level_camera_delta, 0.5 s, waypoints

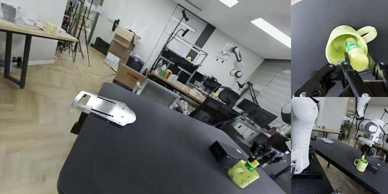R 698 199 394, 0 100 2, -97 -1 25, 31. Camera 318, 19 35 92, 88 -48 0

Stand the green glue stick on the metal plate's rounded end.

R509407497497500500469
